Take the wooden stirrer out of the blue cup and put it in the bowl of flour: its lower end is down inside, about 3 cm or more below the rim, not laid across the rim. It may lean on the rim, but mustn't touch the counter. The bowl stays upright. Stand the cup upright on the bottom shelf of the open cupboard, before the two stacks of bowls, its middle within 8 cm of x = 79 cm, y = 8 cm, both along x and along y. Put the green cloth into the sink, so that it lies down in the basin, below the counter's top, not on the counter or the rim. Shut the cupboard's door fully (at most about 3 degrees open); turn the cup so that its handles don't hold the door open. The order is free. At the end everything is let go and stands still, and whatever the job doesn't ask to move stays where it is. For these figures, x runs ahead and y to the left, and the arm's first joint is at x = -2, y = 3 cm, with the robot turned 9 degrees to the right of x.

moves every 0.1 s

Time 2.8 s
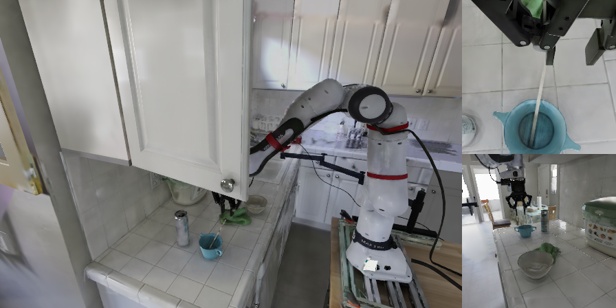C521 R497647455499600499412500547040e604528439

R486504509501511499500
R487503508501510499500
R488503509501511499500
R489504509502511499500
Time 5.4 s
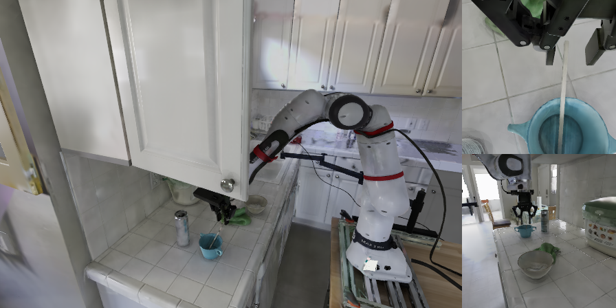C521 R493660459503600500422502563040e593535443

R500515499500499503500
R501512499
R501510500500500503500
R501511500500500503500
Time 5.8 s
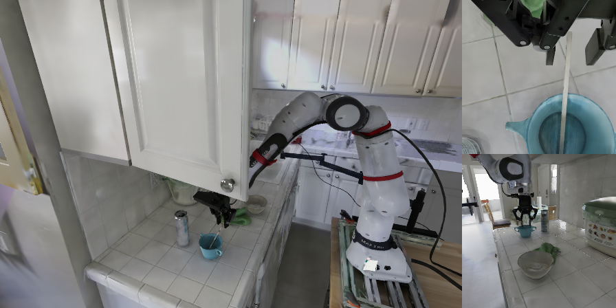C521 R492664458503600500422502562040e591536444

R501511500
R501512500
R501511500
R501508500
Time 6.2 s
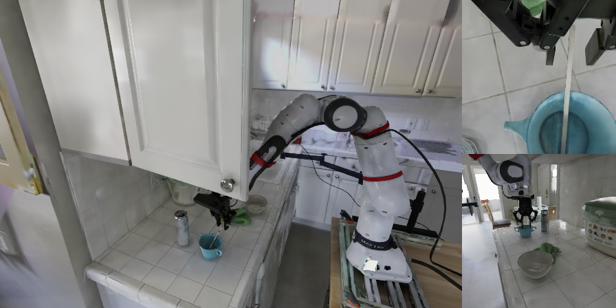C521 R492667459503600499422503562040e590537444

R501505500
R501503500501500503500
R501502500501500503500
R503502499
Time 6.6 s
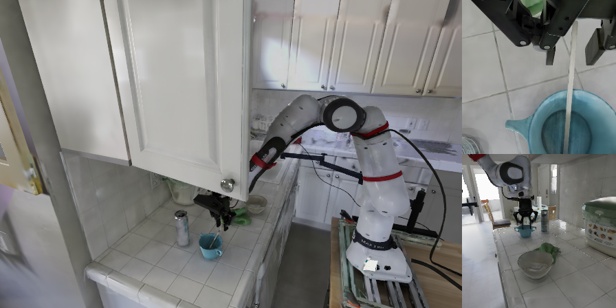C521 R492668459501600500422501562040e589538444

R503500499
R503498500
R502496500
R502496500
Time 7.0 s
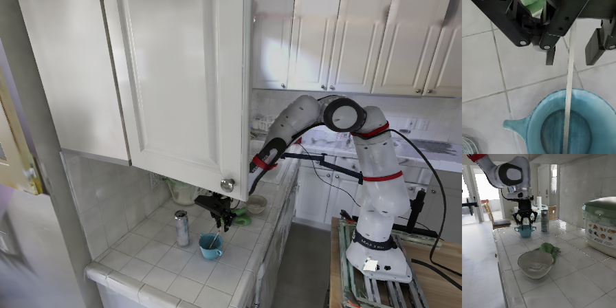C521 R492669458500600500422500562040e590537444

R502497500
R502498500
hold
hold
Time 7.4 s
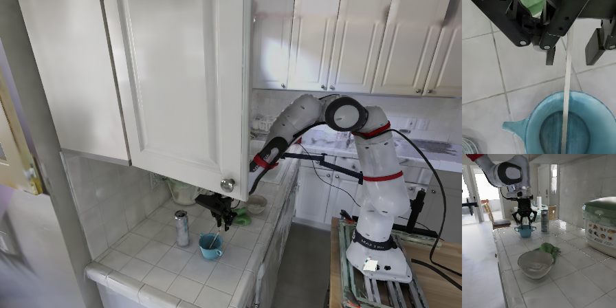C521 R493668458500600500422500562040e591537444

hold
hold
hold
R499501500500500500460
R499501500500500500460
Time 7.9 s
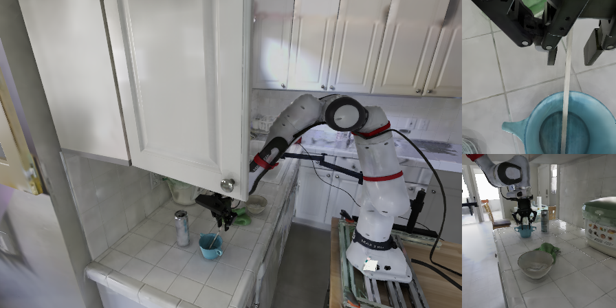C521 R493668458500600500422500562036e591537444

R499501500500500500463
R499501500500500500474
R499501500500500500484
R499501500500500500494
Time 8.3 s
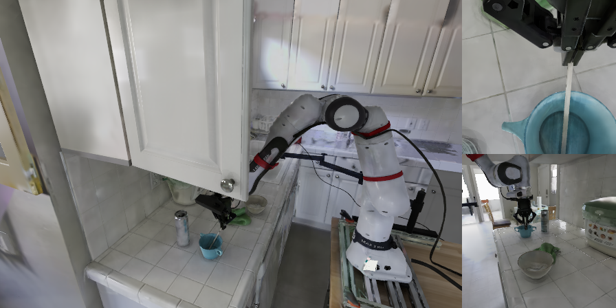C521 R493668458500600500422500562005e591536443

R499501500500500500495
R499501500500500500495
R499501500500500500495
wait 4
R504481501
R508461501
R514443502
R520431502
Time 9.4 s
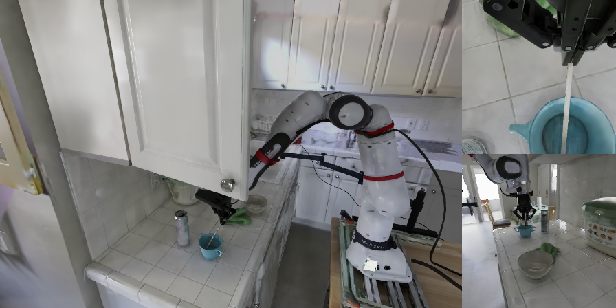C521 R493660459499600502422498563005e595534442

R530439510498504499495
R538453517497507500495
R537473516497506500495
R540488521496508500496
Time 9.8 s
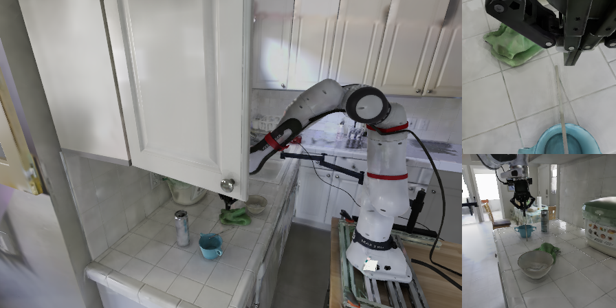C521 R498647464498600502426497567000e604528440

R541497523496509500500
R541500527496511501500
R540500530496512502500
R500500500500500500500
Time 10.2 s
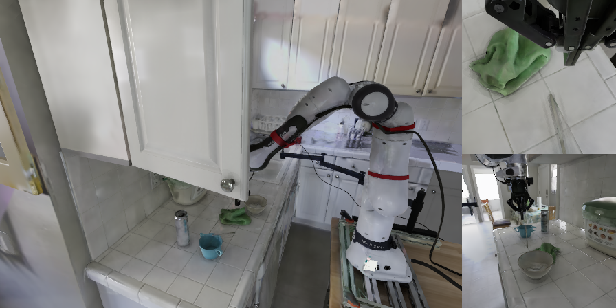C521 R509647473499600501435498576000e610526440

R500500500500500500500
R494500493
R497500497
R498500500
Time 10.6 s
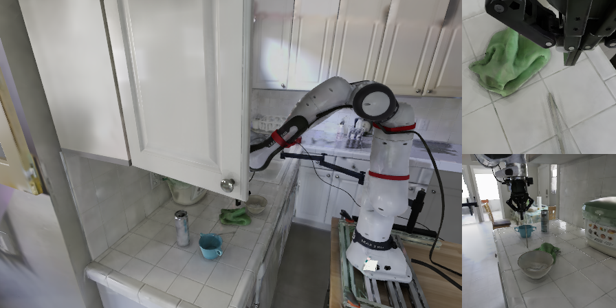C521 R509647472499600501434498575000e611526440

R498500500
R498500500
R498500500
R496512501494498504514
R494524501489496509507
R494535500484494513512
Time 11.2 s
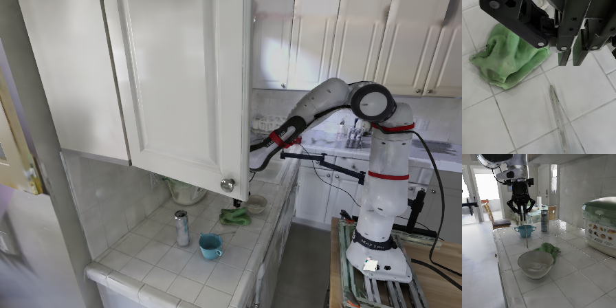C521 R508649472495600498434499575012e610526440

R496541501483492514500
R497540501484492514512
R497534500486493513507
R497527499488494511505
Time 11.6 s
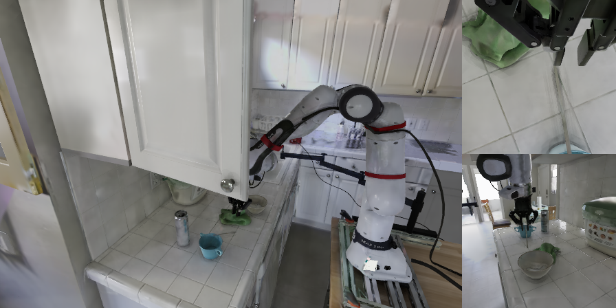C521 R507662473481596479429501571023e604529446

R497517498492495508500
R497512497494495507507
R495509496494496507507
R495508496494496507507
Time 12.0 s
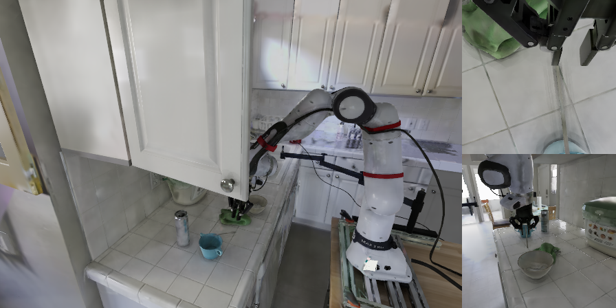C521 R506667473476593472427502568029e602531449

R495509498494497506500
R495509500495497506500
R494509500495497506500
R493509499495497506500
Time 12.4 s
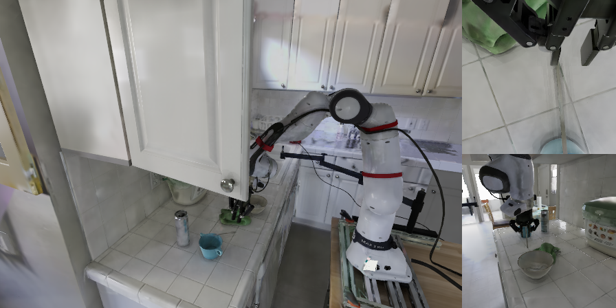C521 R507670473472590467426502567030e600532451

R493506499496497505500
R493503499497498504500
R493500499498498503500
R494498498498499503500
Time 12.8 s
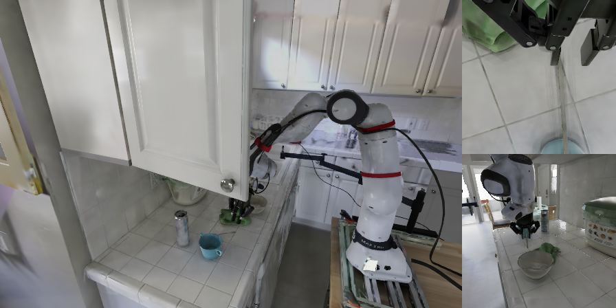C521 R506672473471589465425501566030e599533453

R494497498498499503500
R495497498498499502500
R496498499
R498499499
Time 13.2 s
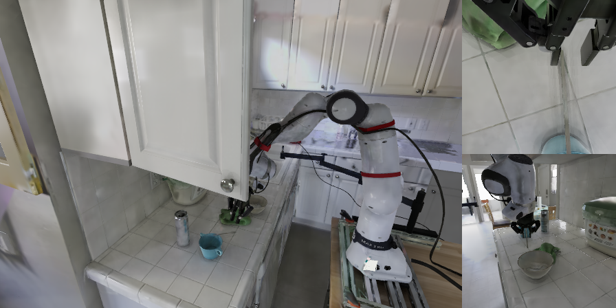C521 R505671473470589465425500566030e599534453

R499500498
R501500498
hold
hold
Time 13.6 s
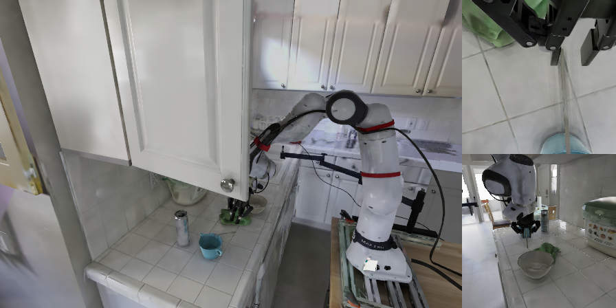C521 R505671473470588464424501566030e599534454

hold
hold
R497510495501499500500
R495518491
R493524489
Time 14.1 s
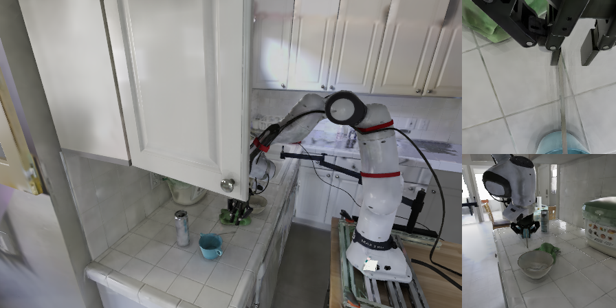C521 R505673471470588462424502565030e598535454

R491526491
R491524494
R491521496503500500500
R492517498503500501500
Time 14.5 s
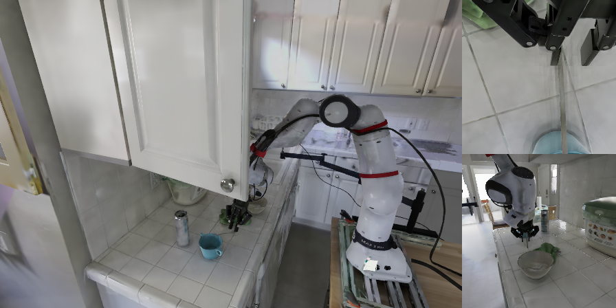C521 R503679468471588461423503564030e594537456

R493512500503500501500
R494510500503500501500
R494510500504501501500
R494511500504501501500
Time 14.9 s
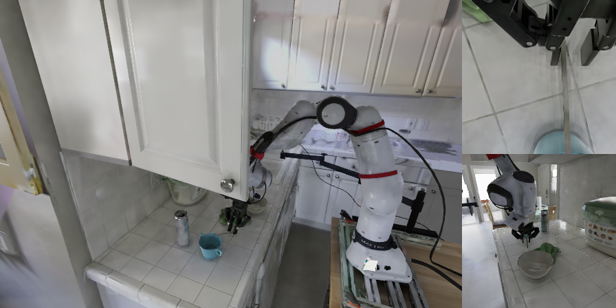C521 R502682467471587461423502564030e592539457

R494512499504501500500
R495510499503500500500
R496508501503501500500
R497505502503501500500
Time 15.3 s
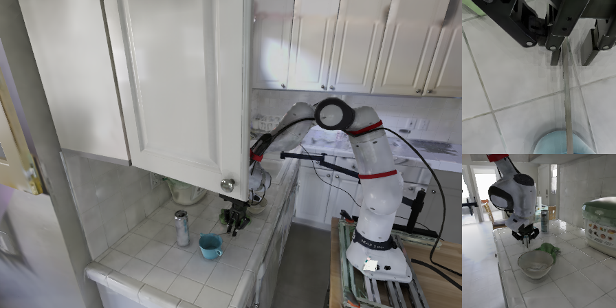C521 R501684466471588461423503563030e591540458

R497504503503501500500
R498503503503501501500
R498503503503501501500
R499503502
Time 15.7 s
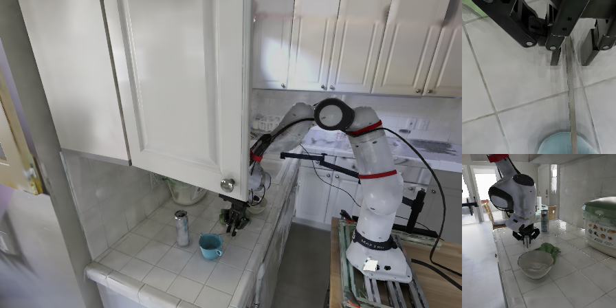C521 R501684467470588462423501564030e591541458

R500502500
hold
hold
R502500501
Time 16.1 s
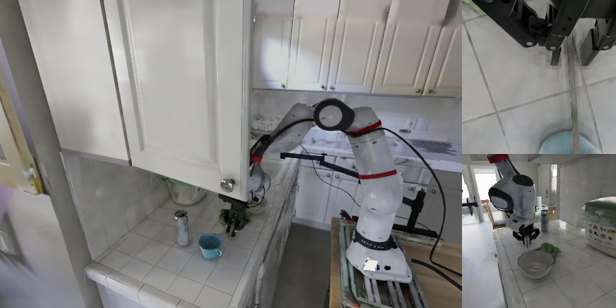C521 R500684467470588464423500564030e590541457

R503500501
R503500501
R503500501
R503500501
R503500501
R502500501
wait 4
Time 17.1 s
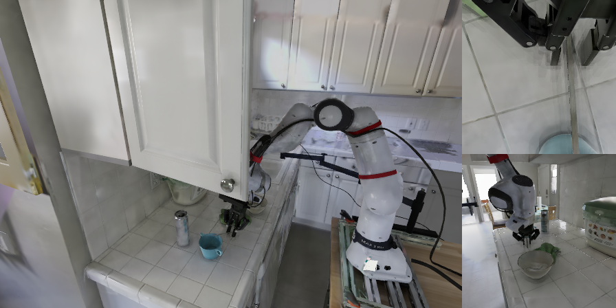C521 R501685467470588464423500564030e590541457

R500499500500500500470
R500499500500500500470
R500499500500500500474
R500499500500500500484
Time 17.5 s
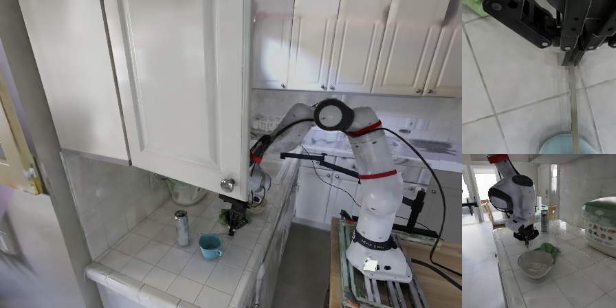C521 R501685467470588464423500564005e590541457

R500499500500500500494
hold
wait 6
R506478500
R511457501
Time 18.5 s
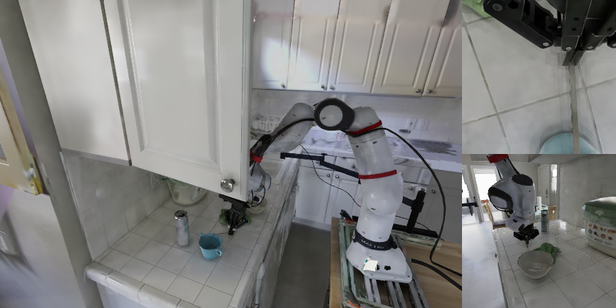C521 R500683468469588464423499564004e592540456

R517440502500500499496
R523430501500500497496
R531440509503503493496
R536454517506506489496
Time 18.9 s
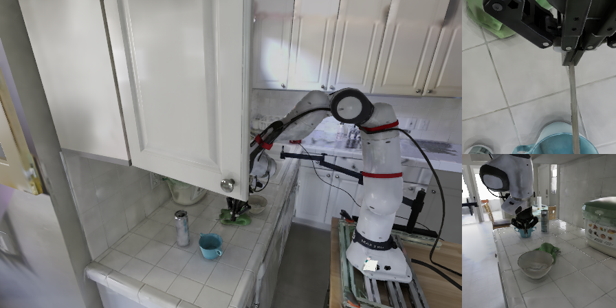C521 R504665471470589467424498565004e602531450

R532474514505506489496
R532487518506507487496
R532494523507508485496
R529497523507508486496
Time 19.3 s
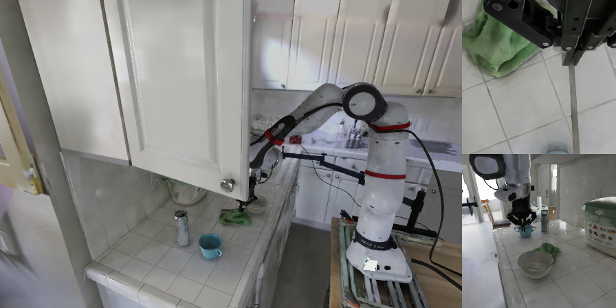C521 R514660478479595475428502570004e609527446

R529496527508509485496
R530494529509510485496
R527494526508509486496
R527493528509509485496
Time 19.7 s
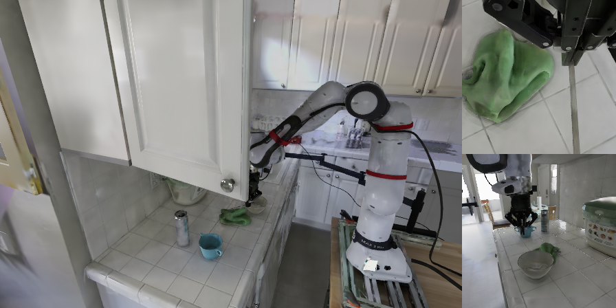C521 R522658487490598485435505576004e612526446

R528492530510510484496
R525493528509509486496
R523492531509510486496
R524491534510510485496
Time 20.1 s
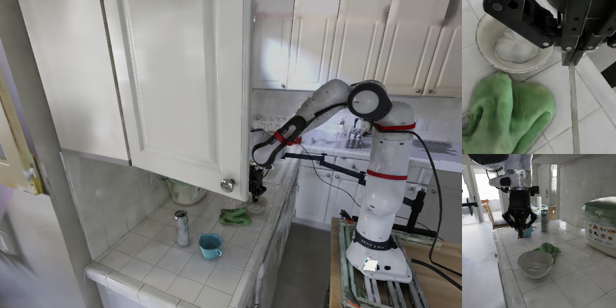C521 R532657496503600494443506582004e613526445

R521492532509509486496
R521491533510509485496
R522491535511510484496
R519493533510509486496
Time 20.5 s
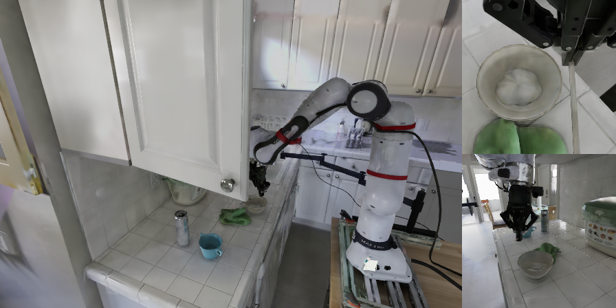C521 R541654505516599503451506587004e614526446

R519494535511510485496
R518496536510509485496
R516497535510509485496
R508499527507506489496
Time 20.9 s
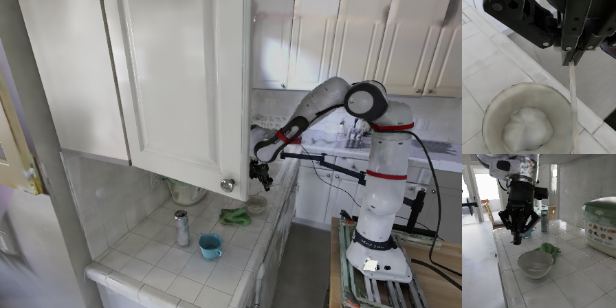C521 R549652513529595509459504591004e613526448

R505500523507506490496
R505500521507505491496
R505499520506505491496
R504499519506504492496
